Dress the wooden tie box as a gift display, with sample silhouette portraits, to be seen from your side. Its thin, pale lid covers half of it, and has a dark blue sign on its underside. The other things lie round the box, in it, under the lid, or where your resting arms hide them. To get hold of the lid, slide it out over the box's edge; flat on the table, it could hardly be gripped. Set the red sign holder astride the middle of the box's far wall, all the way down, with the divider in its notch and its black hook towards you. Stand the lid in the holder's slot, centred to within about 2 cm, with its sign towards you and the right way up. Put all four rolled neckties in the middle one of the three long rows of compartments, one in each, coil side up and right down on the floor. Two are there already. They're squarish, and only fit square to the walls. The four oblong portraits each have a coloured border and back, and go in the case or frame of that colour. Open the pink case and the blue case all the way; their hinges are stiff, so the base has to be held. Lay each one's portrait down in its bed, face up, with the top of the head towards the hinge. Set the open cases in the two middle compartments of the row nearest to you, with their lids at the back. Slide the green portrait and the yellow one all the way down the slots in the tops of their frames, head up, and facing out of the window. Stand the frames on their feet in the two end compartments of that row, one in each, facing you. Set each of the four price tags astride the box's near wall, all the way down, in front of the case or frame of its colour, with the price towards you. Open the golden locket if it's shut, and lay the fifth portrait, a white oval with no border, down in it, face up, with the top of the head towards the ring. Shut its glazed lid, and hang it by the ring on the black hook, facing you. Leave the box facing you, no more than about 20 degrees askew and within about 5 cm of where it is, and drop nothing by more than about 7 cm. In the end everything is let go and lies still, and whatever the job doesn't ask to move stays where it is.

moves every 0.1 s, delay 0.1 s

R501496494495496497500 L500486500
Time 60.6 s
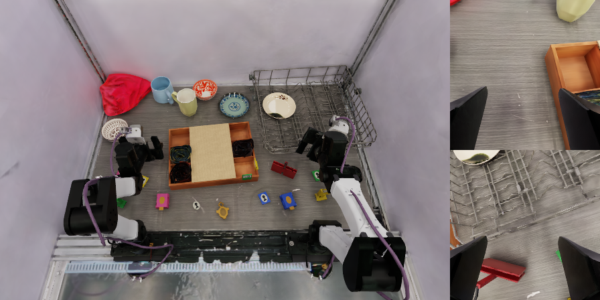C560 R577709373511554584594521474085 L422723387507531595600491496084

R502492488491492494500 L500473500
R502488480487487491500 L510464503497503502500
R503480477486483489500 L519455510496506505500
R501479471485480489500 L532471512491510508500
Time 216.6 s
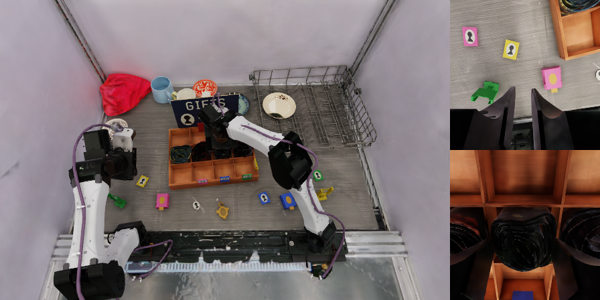C560 R493731385496592540599499511065 L419700345509582556599500484016

R500499500500500500511
hold
hold
hold
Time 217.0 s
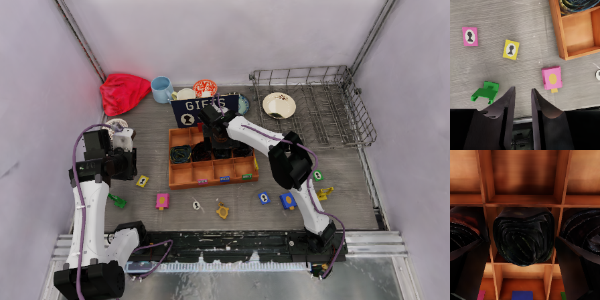C560 R493731385496592540599499511077 L419700345509582556599500484016

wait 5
R499494501
R499489502
R499479500
R500473498
R514466491502500499500
R526461485505500499500
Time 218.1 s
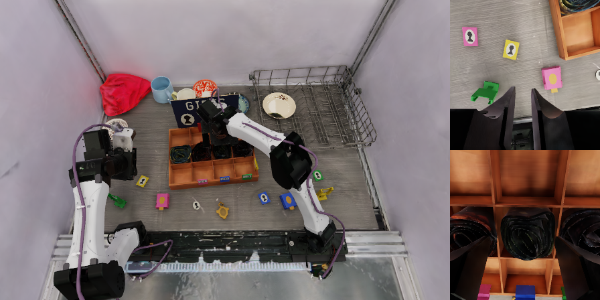C560 R491725386495591542599501511077 L419700345509582556599500484016

R538461479508499499500
R543455479512499501500
R536458488515500502500
R534467491516500502494
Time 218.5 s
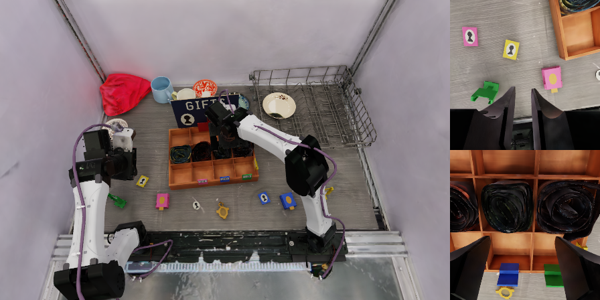C560 R501718378495590543599499512077 L419700345509582556599500484016

R535477490516500501494
R534485488514500500490
R536485487514501501487
R534484490516501502487
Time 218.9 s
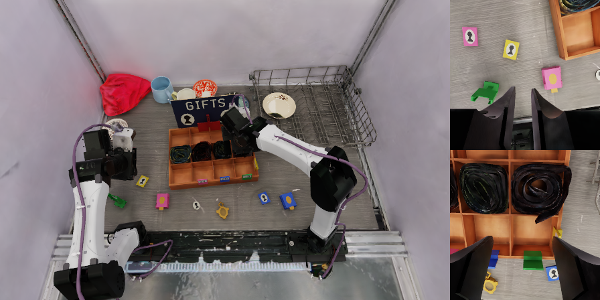C560 R512713372494586551599499512068 L419700345509582556599500484016

R533488490515501502487
R530493491513501501487
R523496495512501501487
R519499497511501500487
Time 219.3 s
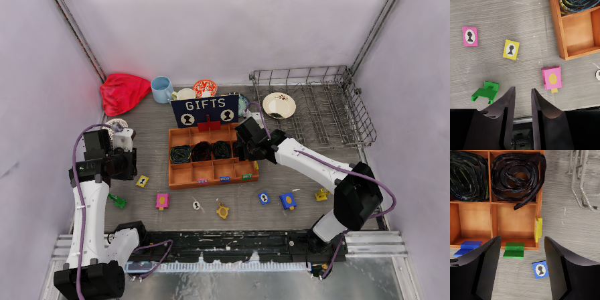C560 R521712367493580559599500512049 L419700345509582556599500484016

R516500498509501500490
R511501501508501500494
R507501503507501500500
R505504504506501500500
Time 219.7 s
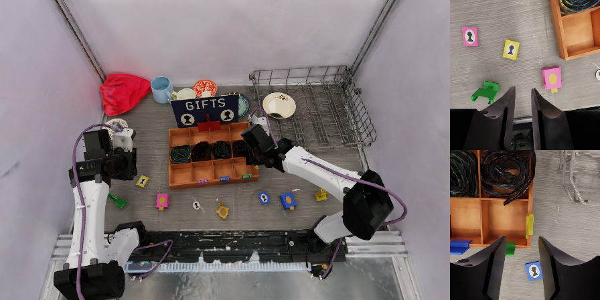C560 R525713365492578563599500512037 L419700345509582556599500484016

R505505503505501500500
R505506503505501500500
R505506503505501500500
R504503503504501500500
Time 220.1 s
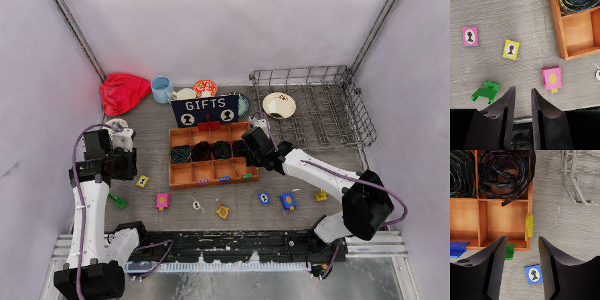C560 R525716365492577563599500512037 L419700345509582556599500484016

R504500503504501500500
R504497503504501500500
R504498503504501499500
R505498502504501499500
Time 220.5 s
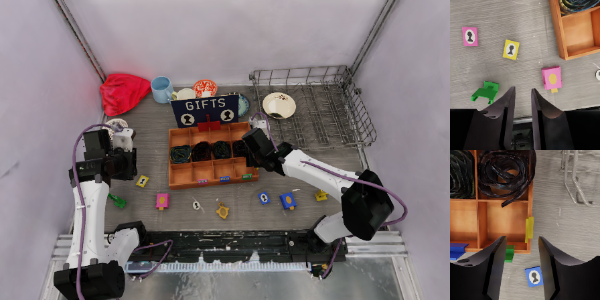C560 R525717366492577564599500512037 L419700345509582556599500484016

R505498502504501499500
R505498501503501499500
R503497501
R501496502
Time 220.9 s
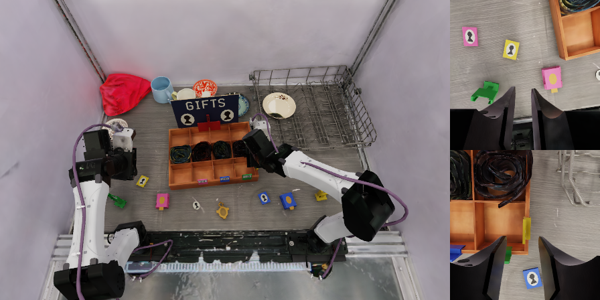C560 R526717366493575565599499512037 L419700345509582556599500484016

hold
hold
hold
hold
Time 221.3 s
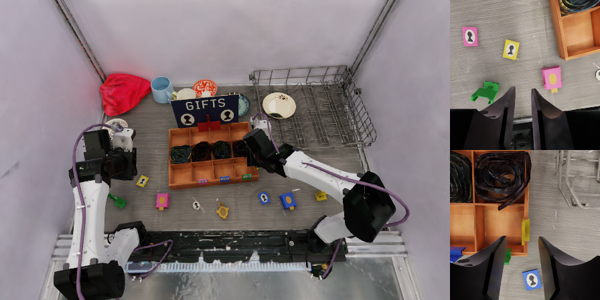C560 R526716366493574567599499511037 L419700345509582556599500484016

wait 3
R499510500499501500494
R499517501499501500494
R499520502499501500491
R498521502499501500494
R497520503
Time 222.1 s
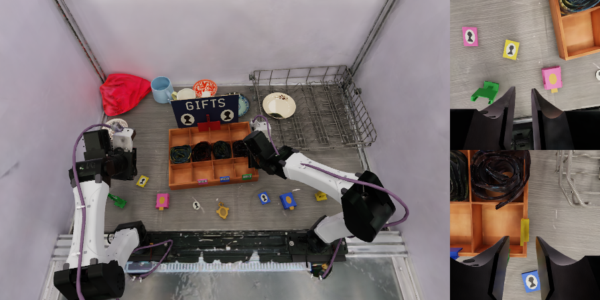C560 R526719366493574566599499511029 L419700345509582556599500484016

R498518503
R498517503
R498513503
R498513503
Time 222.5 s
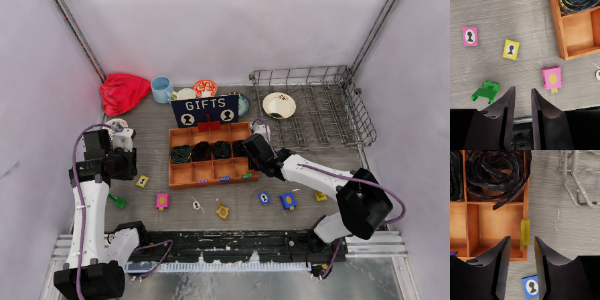C560 R526723366493574566599499511027 L419700345509582556599500484016

R498514502
R499515502
R499514501
R499510501
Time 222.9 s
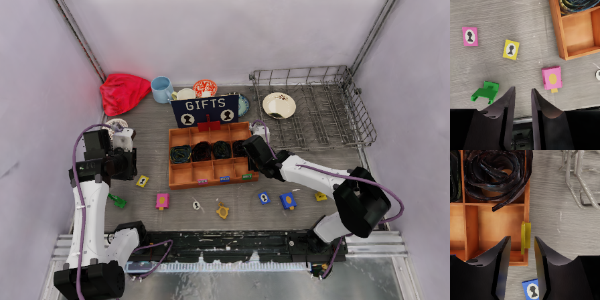C560 R526725367493574567599499511027 L419700345509582556599500484016

R499507501
R500507501
R500507501
R500507500
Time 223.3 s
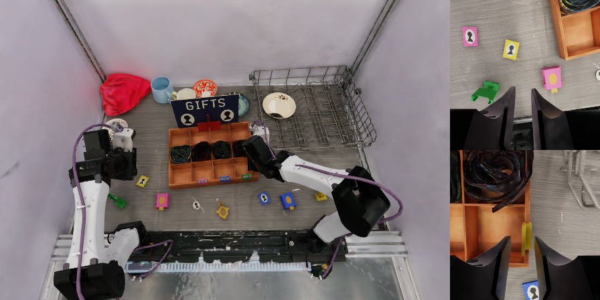C560 R526726367493574567599499511027 L419700345509582556599500484016

R500507500
R500505500
R500502500
hold
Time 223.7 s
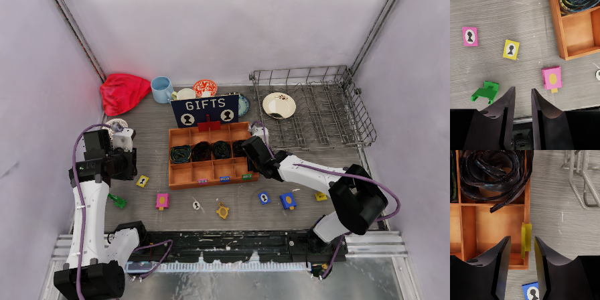C560 R526727367494575566599499511027 L419700345509582556599500484016

hold
hold
R500500500500500501474
R500499500500500500474
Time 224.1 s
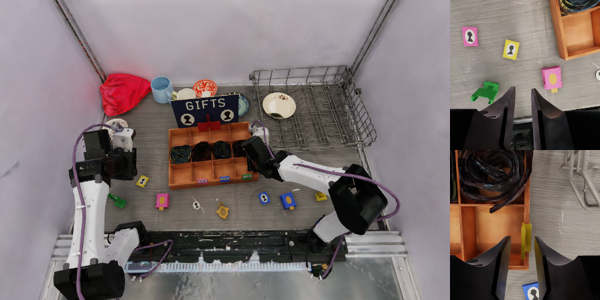C560 R526727367494575566599499510022 L419700345509582556599500484016

R500500500500500500483
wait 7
R500495499 L488499499500494500500
R501490500 L477499498500488500500
R501485500 L466499495500482500500
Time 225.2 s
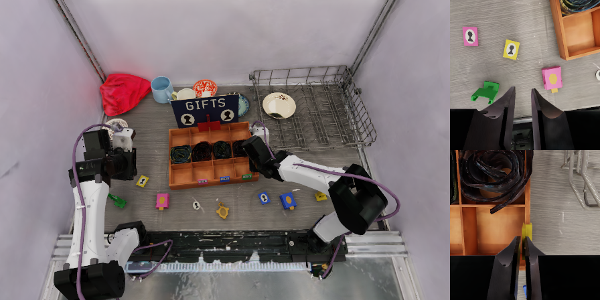C560 R526728367494575566600500510003 L418700345507582557599500487016

R500480501 L462499493500480500500
R499475501 L462499490500480500500
R499472501 L462499488500480501500
R500475502 L466499487500481501500
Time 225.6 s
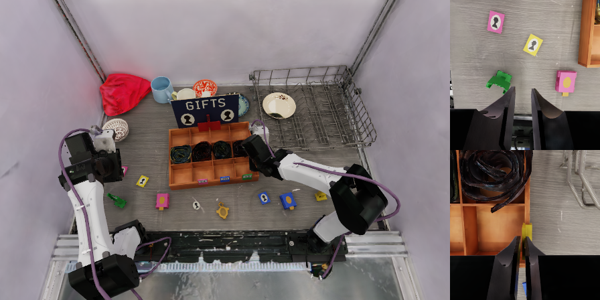C560 R526726367495576565600499510003 L406700343494582557600500510016

R500479502 L469499487500483501500
R496472501502498501498 L480499491500489501500
R491461501502496501498 L488499495500494500500
R478459502500489501498 L496499499
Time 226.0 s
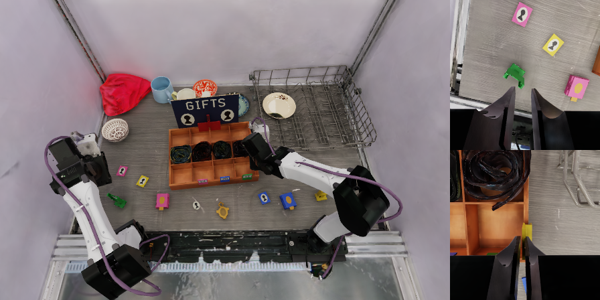C560 R526723366495576564599498510003 L397700339485582555596500527016

R466464502499482500498 L498499500
R456476496497475499498
R451489491494470498498
R450496488493469497498
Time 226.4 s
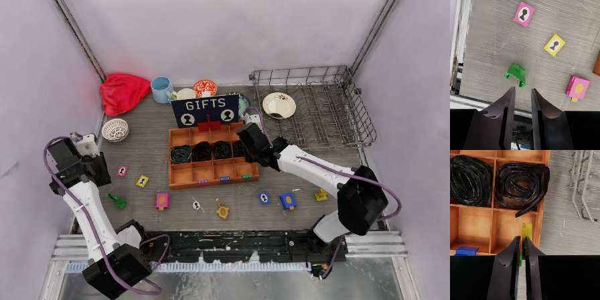C560 R520713369489575566598498519003 L397700339484582555596500527016

R450494488493468498498
R448490488495468500498
R447488487496468501498
R447489485496467501498 L500498501
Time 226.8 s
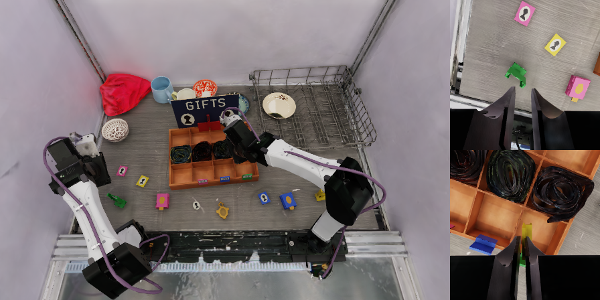C560 R505713367474579555588496547003 L397700339484583554596500528016

R448490484496467501498 L500498501
R448491482497467501498
R449491481497467502498
R449491479498467503498
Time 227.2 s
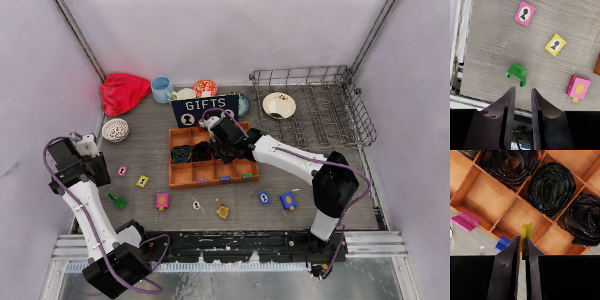C560 R492712365461581544572497570003 L396700339484582554596501528016

R449490478498467503498
R450491476499467504498
R451490474499467504498
R452491472499467505498
